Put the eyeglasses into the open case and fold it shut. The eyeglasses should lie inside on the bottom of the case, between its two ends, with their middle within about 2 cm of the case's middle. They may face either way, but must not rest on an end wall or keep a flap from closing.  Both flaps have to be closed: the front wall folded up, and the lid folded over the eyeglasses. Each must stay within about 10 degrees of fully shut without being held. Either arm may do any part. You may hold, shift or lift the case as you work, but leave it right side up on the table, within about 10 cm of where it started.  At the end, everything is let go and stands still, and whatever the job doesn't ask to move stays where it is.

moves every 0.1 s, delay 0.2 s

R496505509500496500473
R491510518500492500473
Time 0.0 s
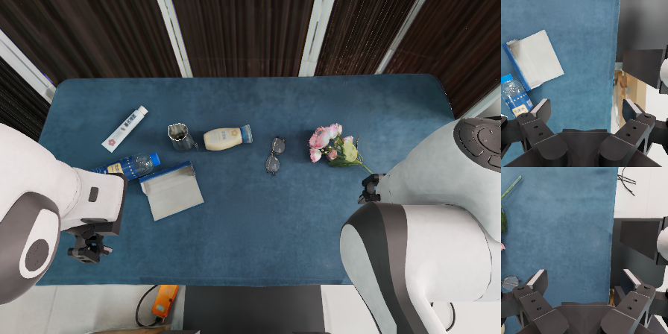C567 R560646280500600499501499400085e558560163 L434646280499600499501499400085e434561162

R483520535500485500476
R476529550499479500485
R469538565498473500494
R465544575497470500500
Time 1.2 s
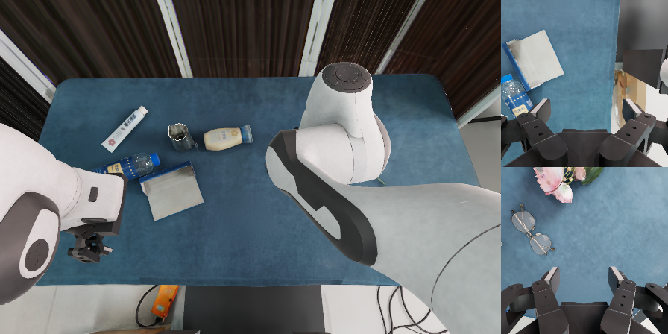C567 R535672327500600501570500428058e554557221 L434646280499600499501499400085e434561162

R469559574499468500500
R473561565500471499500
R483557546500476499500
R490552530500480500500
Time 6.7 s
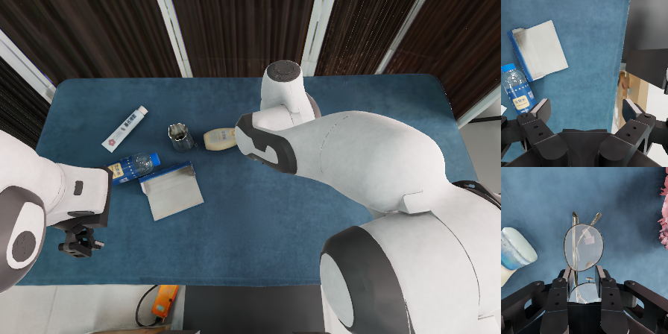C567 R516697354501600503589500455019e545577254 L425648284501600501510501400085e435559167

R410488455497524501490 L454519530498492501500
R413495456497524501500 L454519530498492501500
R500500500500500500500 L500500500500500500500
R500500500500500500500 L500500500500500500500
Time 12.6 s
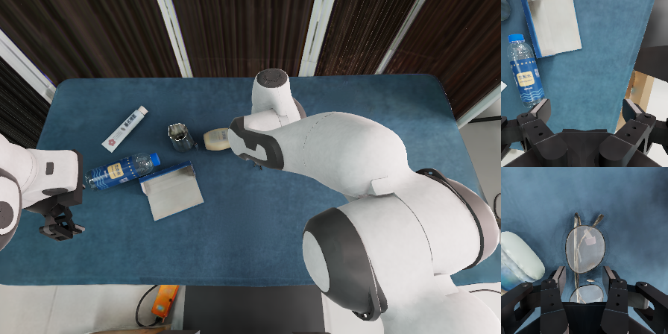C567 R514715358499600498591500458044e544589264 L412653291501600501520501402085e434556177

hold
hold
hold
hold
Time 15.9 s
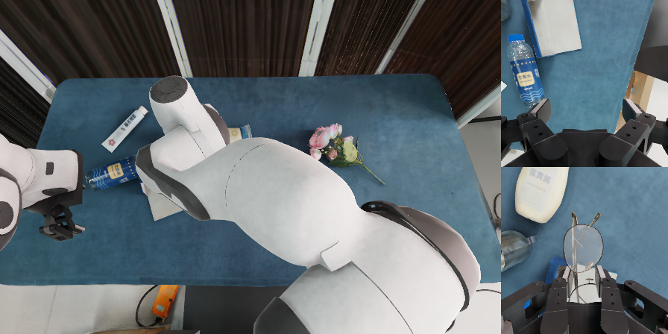C567 R463691333499600502558502418027e527577246 L412653291501600501520501402085e434556177

R450525487497514500490
R468531495497512499490
R484529504497509499490
R492525508498507500490
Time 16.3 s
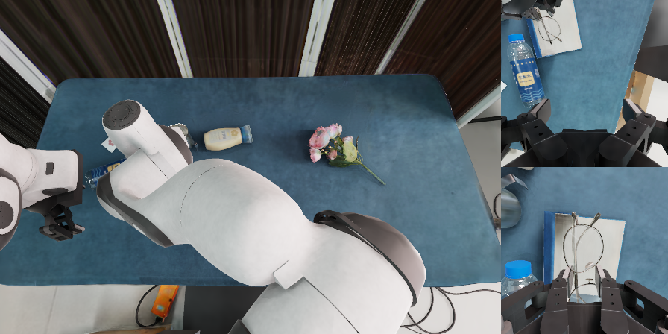C567 R443696322499600501543501410027e519581245 L412653291501600501520501402085e434556177

R494516510499505501490
R493508508499503501490
R491503506
R490502505
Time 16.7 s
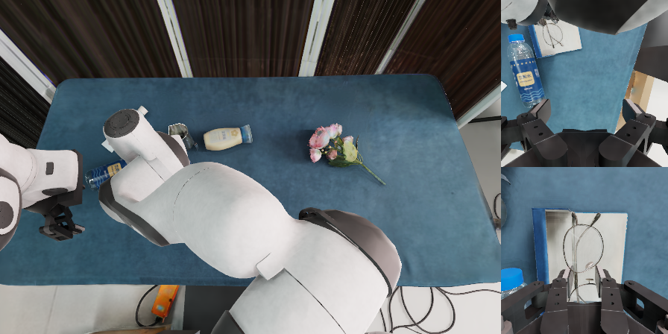C567 R443702323500600500538500408027e516584247 L412653291501600501520501402085e434556177

R491502505
R491503504
R493503503
R495503501
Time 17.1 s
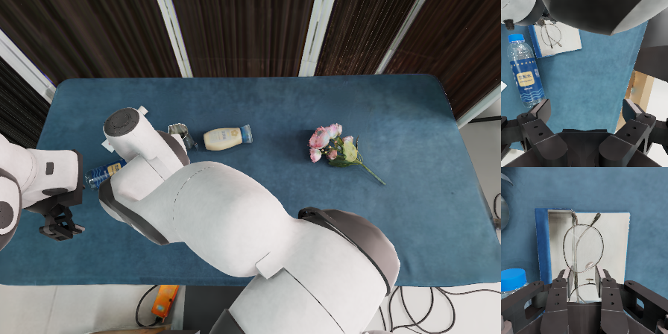C567 R442702324499600501537501407027e516585247 L412653291501600501520501402085e434556177

R498502500
hold
R501499499
R502498499
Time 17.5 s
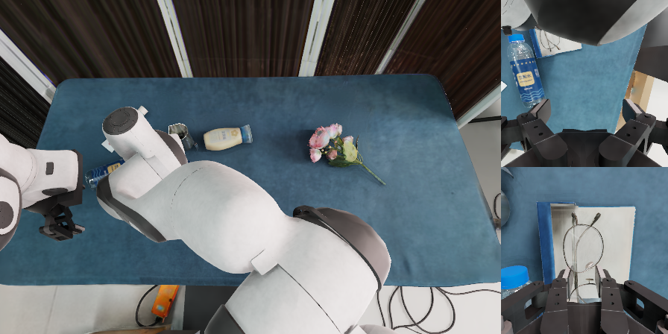C567 R440703324499600500537500407027e515587248 L412653291501600501520501402085e434556177

R502498499
R502499499
R502499499
R502499499
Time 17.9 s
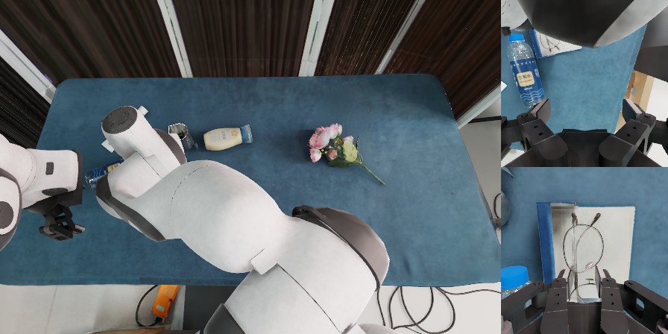C567 R440703324499600499537500407027e515587248 L412653291501600501520501402085e434556177

R501499499
R501499499
R501499499
R501499499
R501499499
R501499499
R501499499
R501499499
R501499499
R501507500503501501490
R501514501505502502490
R501519503507503503490
R500520503507504503490
R499519503507504503490
R498516504507504503490
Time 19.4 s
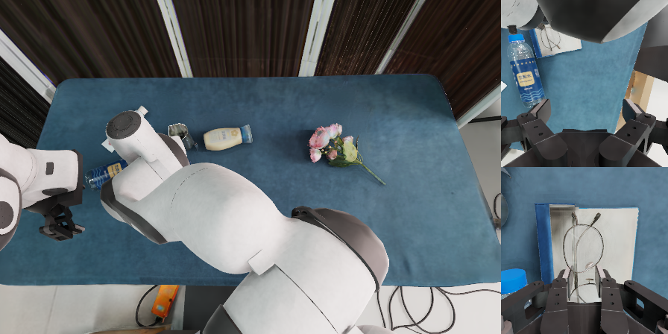C567 R441706325498600502536503407027e515587248 L412653291501600501520501402085e434556177

R497515505507504503490
R497511505505503502490
R497512504507502502490
R496512505509502503490
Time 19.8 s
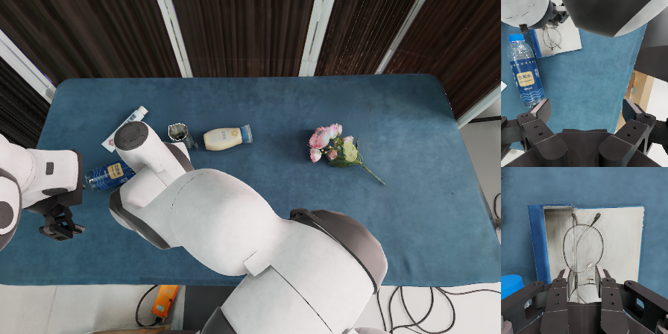C567 R442709325496600506534507406027e514587247 L412653291501600501520501402085e434556177

R496513505510502503490
R497511503508501502490
R498508502506501502490
R497506503505501501490
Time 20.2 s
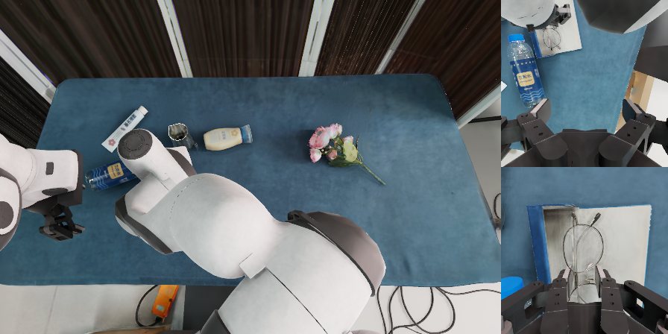C567 R441712325494599512533513407027e513587247 L412653291501600501520501402085e434556177

R498504503504501501490
R497503503503501501490
R497503503503501501490
R497503502
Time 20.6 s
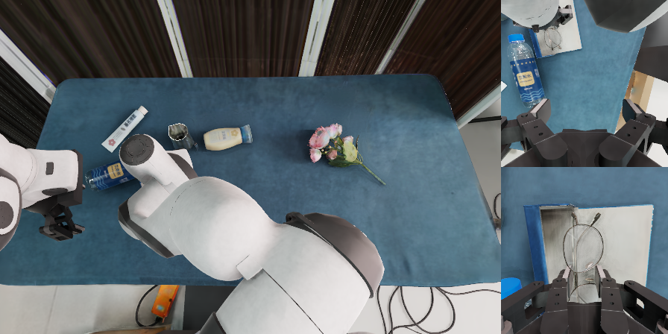C567 R441712325493599513533514407027e513587246 L412653291501600501520501402085e434556177

R498503501
R498503500
R498503500
R498502500
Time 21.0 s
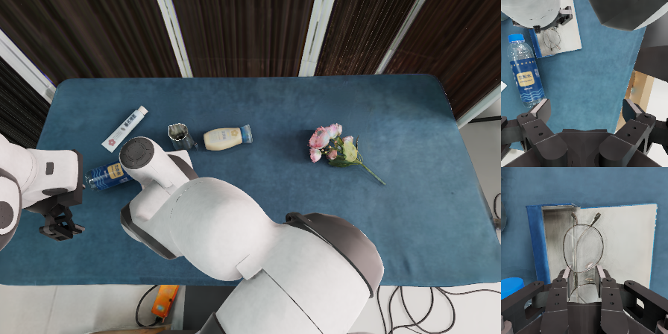C567 R441713326493599516532517407027e513587246 L412653291501600501520501402085e434556177

R498501501
R498501501
R498500501
hold
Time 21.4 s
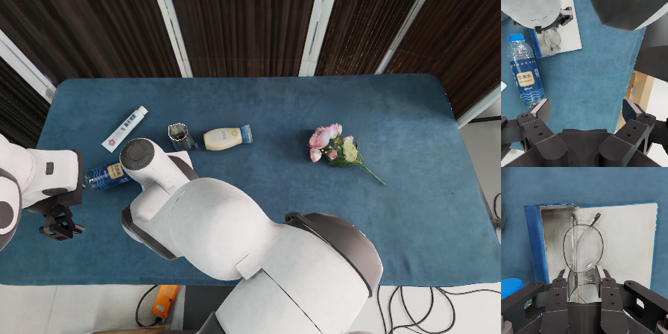C567 R441713326493599516532517407027e513587246 L412653291501600501520501402085e434556177

hold
hold
hold
hold
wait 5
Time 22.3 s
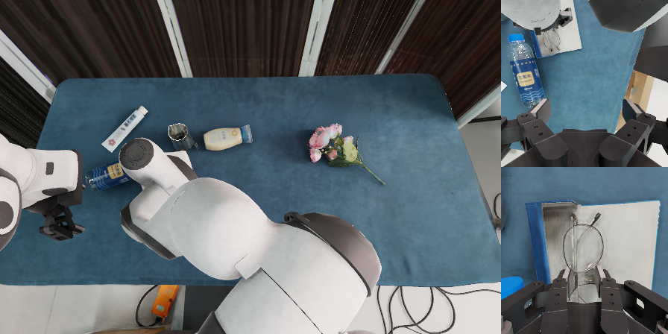C567 R441713326493598516532517407027e513588246 L412653291501600501520501402085e434556177

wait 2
R501500499500500500514 L500500500500500500460
R501500499500500500513 L500500500500500500460
R501500499500500500513 L500500500500500500460
R501500499500500500507 L500500500500500500468
L500500500500500500477
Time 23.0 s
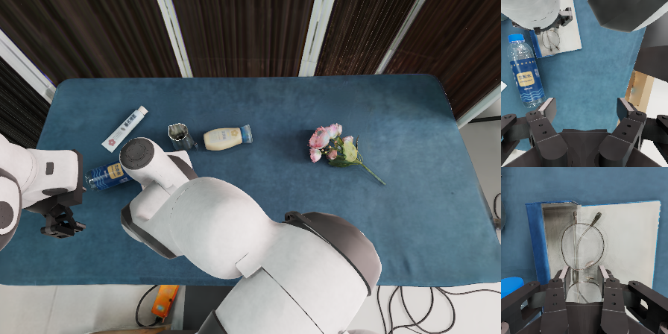C567 R441713326492598516532517407037e513588247 L412653291501600501520501402068e434556177

L500500500500500500486
hold
hold
hold
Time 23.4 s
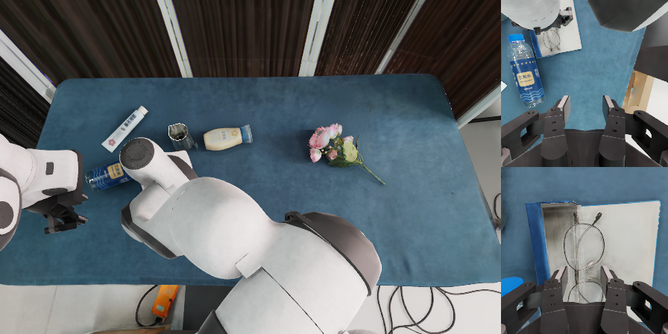C567 R440713326492598516532517407040e513588247 L412653291501600501520501402040e434556177

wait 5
R501493499
R501486498
R502479495497499499500
R503473492494498497500
R508476482491497496500
R511480474489496495500
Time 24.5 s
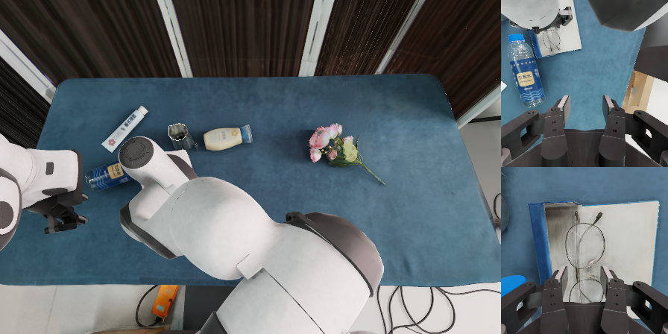C567 R441711326493599514532516407040e514586246 L412653291501600501520501402040e434556177

R512491469488496496500
R513501464487495496500
R512511469490496497500
R510518475493497498500
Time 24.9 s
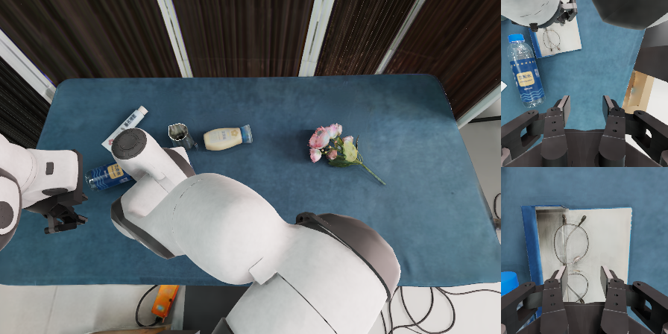C567 R443707320497600507535507407040e516584245 L412653291501600501520501402040e434556177

R506518485496499499500
R502518493497499500500
R496513504
R492510512
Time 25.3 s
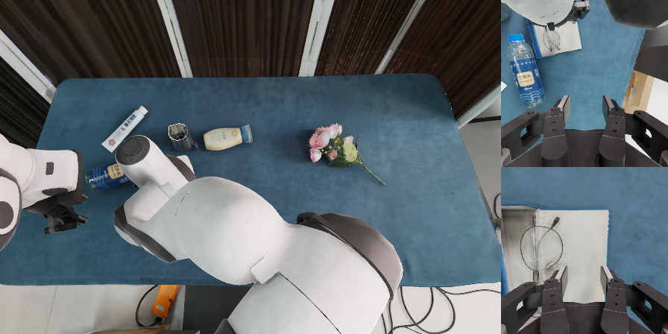C567 R447712314501600500537500407040e516584245 L412653291501600501520501402040e434556177

R488507519
R485504525
R485503525
R486503523
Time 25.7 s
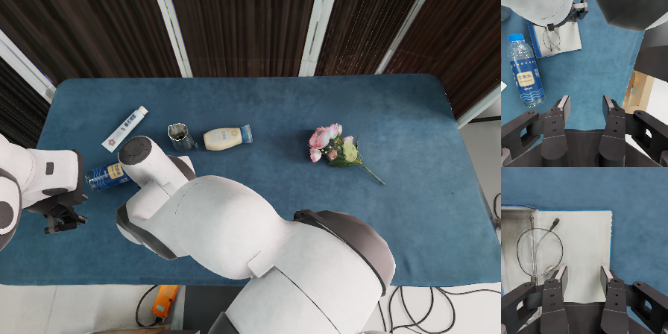C567 R446714316500600501537500407040e515586247 L412653291501600501520501402040e434556177

R489503518
R490503514
R492501509 L498503507
R494499505 L496505513
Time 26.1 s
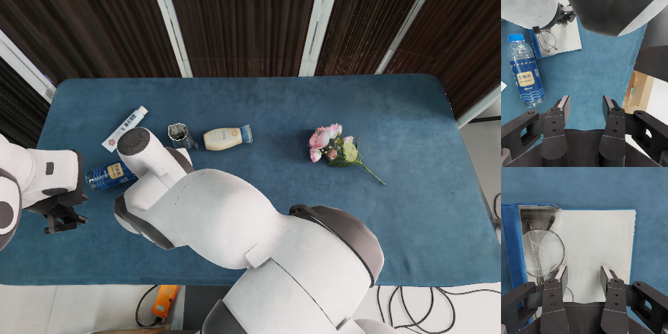C567 R443714322499600502537502407040e514589249 L412653291501600501520501402040e434555178

R495493502 L491511527500498500500
R496487500 L487516539
R498484498498493499500 L483523552500497500500
R500482496499488497500 L481527559499496500500
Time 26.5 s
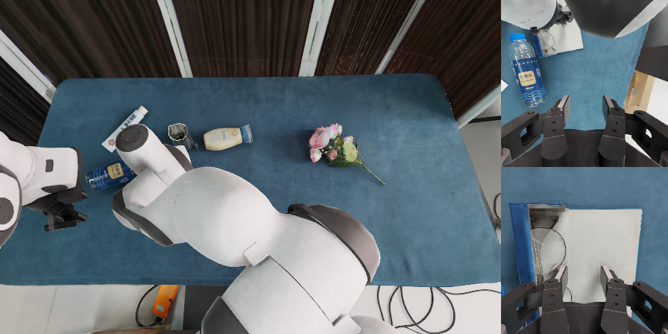C567 R443714323500600501537502407040e514590249 L411653294501600501521501402040e433555183

R503478491501478493500 L480530564499496500500
R506476488503471490500 L480530567499496500500
R509478480506463488500 L483532568500495499500
R512481472508458487500 L486533569500495499500
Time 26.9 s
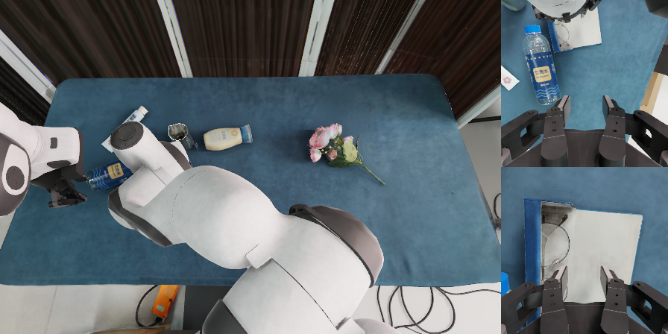C567 R443710323502600503549501413040e514588248 L406659306500600501523501403040e431553197

R516486466510454488500 L494536567500495498500
R517489464512453489500 L500539565500494499500
R519493464513453491500 L513542559501494499500
R521495464514453493500 L523544554501494499500
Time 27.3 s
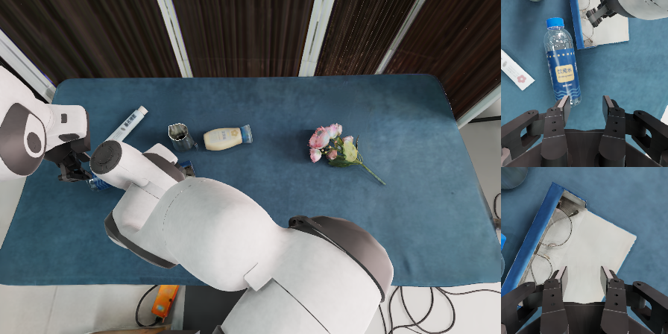C567 R444707317510598514580500440040e515583243 L402667323499600500525500403040e429555217

R521500467515453495500 L536545543501494498500
R521503468515453497500 L544543535501494498500
R519507473514456499500 L549541525501494498500
R516510477513461500500 L552538518502494499500
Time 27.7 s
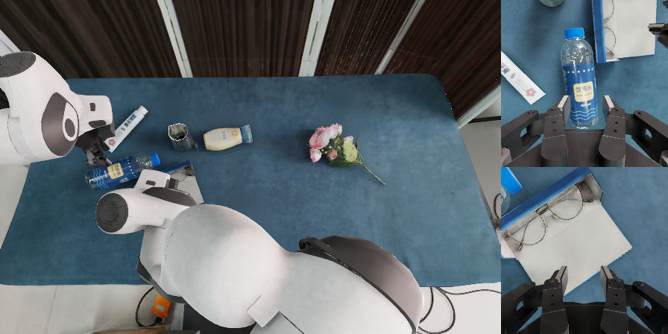C567 R447708307503593536600501491040e517576236 L409680336499600499529499404040e429560233

R512509483510469501500 L553536512502493499500
R508507488508476501500 L553535509502493499500
R502504495506484501500 L549533507502494499500
R499503500505489501500 L544532505502494499500
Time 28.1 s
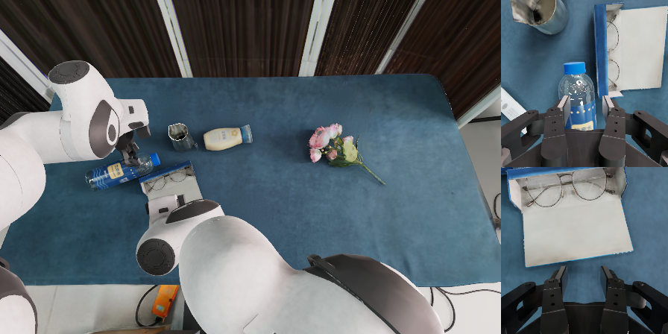C567 R452712301488589544597500526040e516574233 L423689339499600498532499405040e432564240

R495502504504494501500 L535527504502495499500
R493501507503497501500 L528523504502495499500
R492500509 L519517504502496499500
R493500509 L513512505502496499500
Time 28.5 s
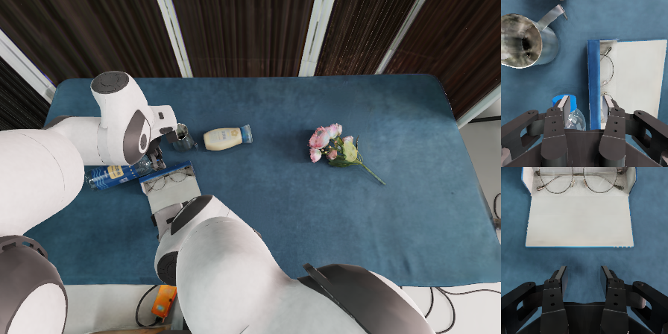C567 R454713298482587545593499538040e514574231 L437697340499600498534498406040e435566244

R493500509 L507508505502496499500
R494500509 L504506505502497499500
R494500508 L503505505502497499500
R496500505 L503505505502497499500
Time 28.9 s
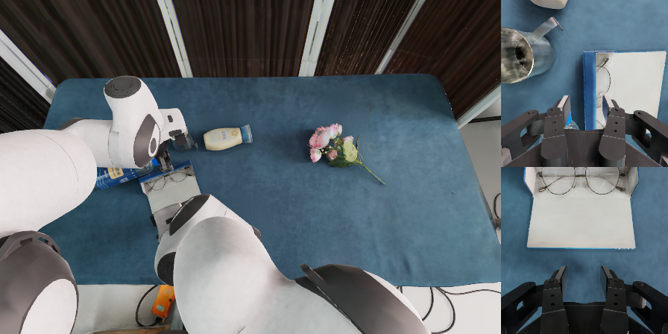C567 R453713299481587546592500538040e513575231 L440700340499600498536498407040e437568246

R498500503 L503505505502497499500
L503505505502497499500
L503504504
L502503503
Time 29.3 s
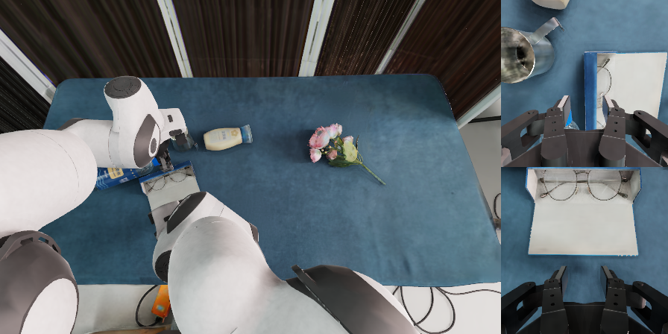C567 R451713300481586547592499538040e512576231 L441700340499600499537499407040e437568246

L501502502
hold
hold
hold
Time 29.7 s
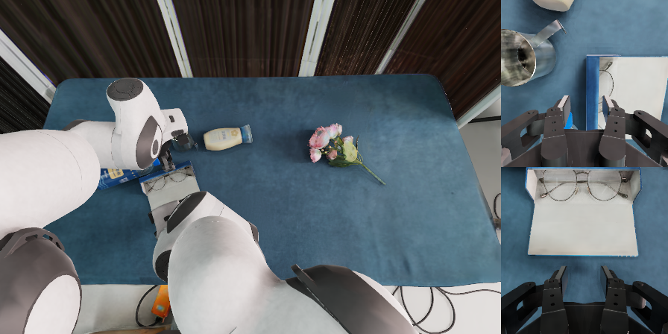C567 R452713300481586547592499538040e512576231 L441701341499600500538500408040e437568247

hold
hold
hold
hold
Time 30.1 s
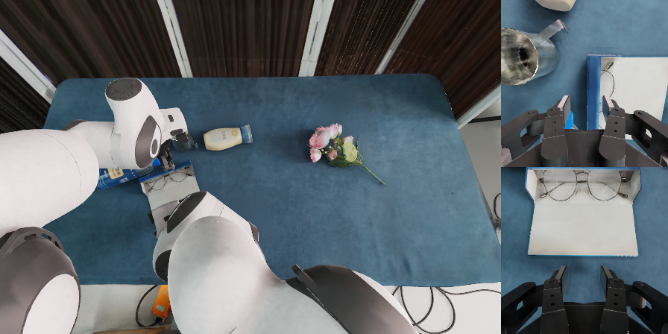C567 R452713300481586547592500538040e512576231 L441701341500600500539500408040e437568247

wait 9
L501503497
L502507495
L502514493
L503520492500501500500
L503521494
L502520496
L501515498
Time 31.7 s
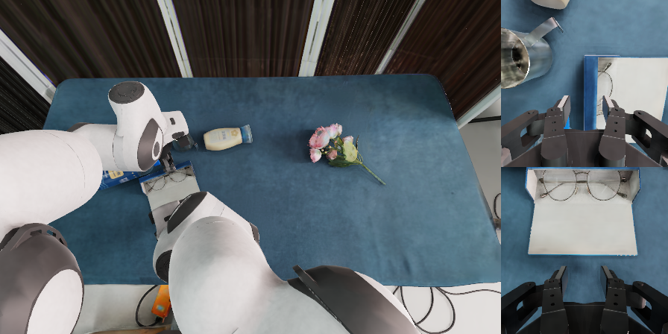C567 R452713300481586547592500538040e512575230 L442705340500600498538498408040e437570248

L501510499
L501505499
L501503499
hold
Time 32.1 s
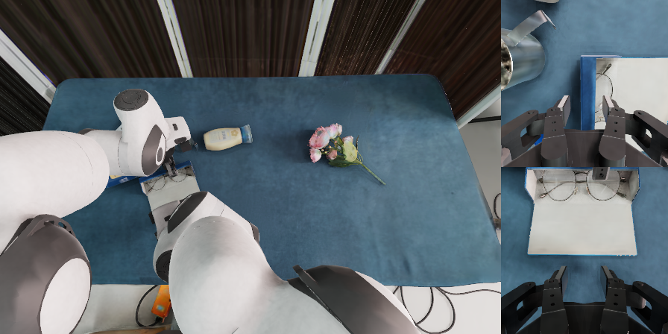C567 R452713300481586547592500538040e512575231 L442709339500600498538498408040e437571250

hold
hold
hold
hold
hold
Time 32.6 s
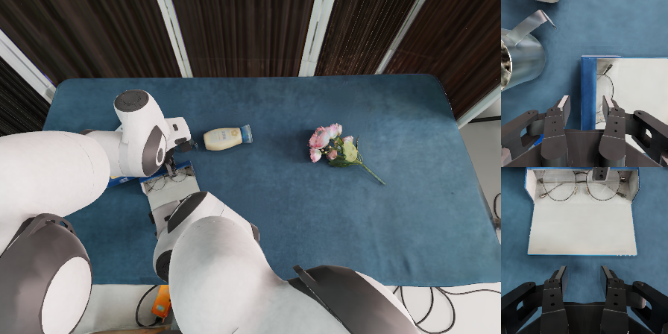C567 R452713300481586547593500538040e512575231 L442709339500600499538499408040e437571251

hold
hold
L501498500
L500498500
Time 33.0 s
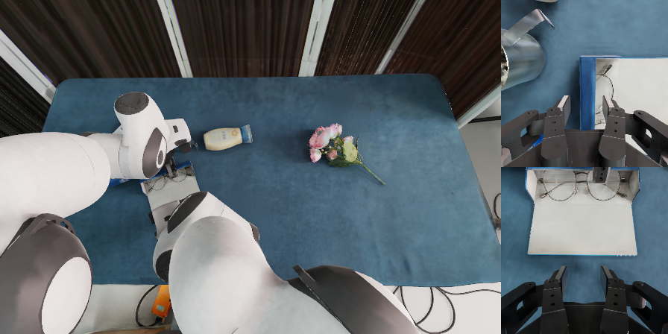C567 R452713300481586547592500538040e512575231 L442710339500600499538499407040e437571251

L500498500
L499498500
L499498500
L499498500
L499498500
L499498500
L499498500
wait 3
L500500499500501500460
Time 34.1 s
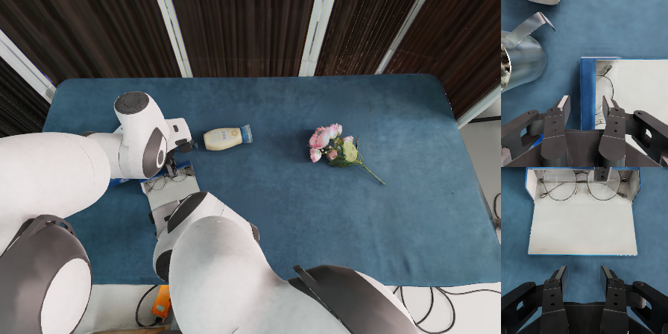C567 R452713300481586547592500538040e512575231 L442709339500600500538500407040e437571250

L500500498500501500460
L500500498500501500463
L500500499500500500473
L500500499500500500482
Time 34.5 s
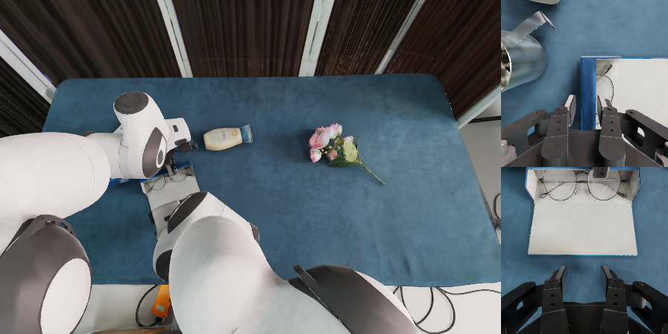C567 R452713300481586547592500538040e512575231 L442709339500600500537500407018e437571250

L500500500500500500482
L500500500500500500482
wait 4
R499500500 L500498499495500498490
L501496499491500496490
L501496499484500494490
R499500500 L500495503479500492490
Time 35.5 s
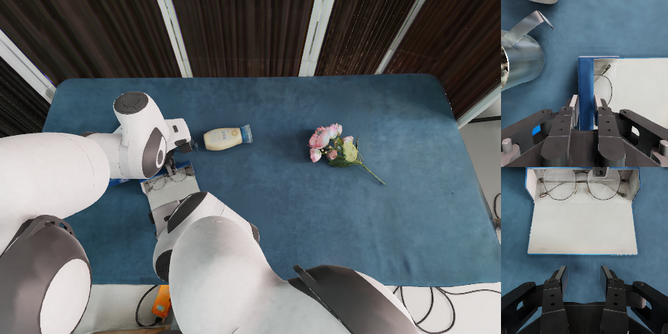C567 R452713300481586547592500538040e512575231 L442709338501600497537497407018e437571251

R498501502 L500498507478500491490
R498502505 L501503511477500490490
R495504511 L501508512482500492490
R493506517 L502511513486500494490
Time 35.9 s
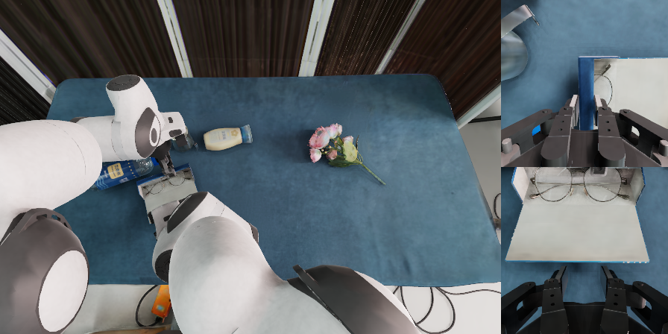C567 R451712300481586547592500538040e512576231 L442705335509597476536475410018e435574253

R491506520 L502511512492500496490
R490506521 L503508511495499497490
R491506516 L502506509497499498490
R491505511 L501503508
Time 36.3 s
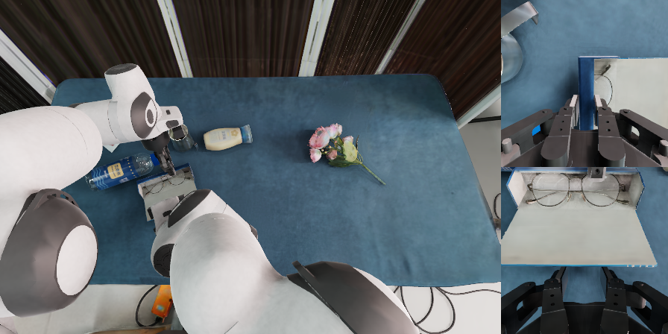C567 R451713304482586547593499537040e512577232 L442707336513594467535465413018e434579258

R492505507 L500503507
R493504505 L499503506
R493503504 L499503505503500501490
R494503503 L499502503507500503490
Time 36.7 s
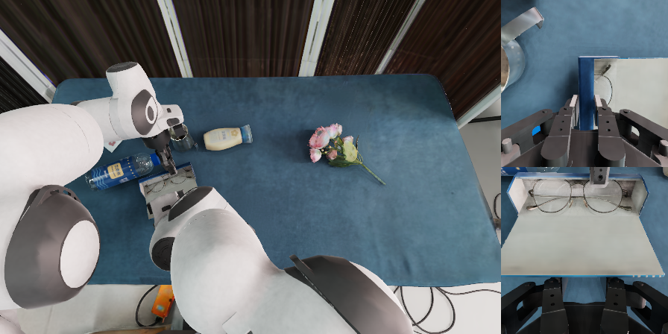C567 R450713306482586547593499537040e512578233 L443707337514593466534463414018e433580260

R494503503 L499501502513500506490
R495503503 L499500500518500508490
R496503502 L498498494522500511490
R498502500 L497496493524500512490
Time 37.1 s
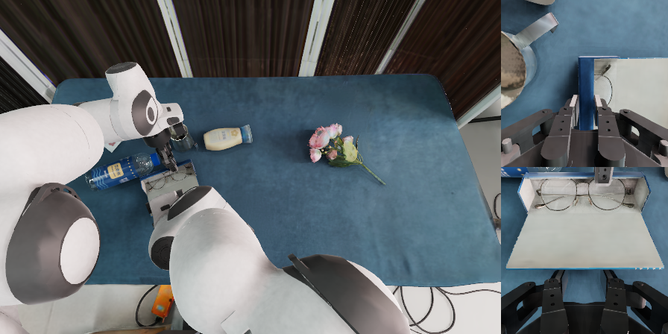C567 R449713307482586548593499538040e511578233 L443709340514595471535468412018e433580260

L497497491522500512490
L496498490520499510490
L496499490514499508490
L495500490509499506490
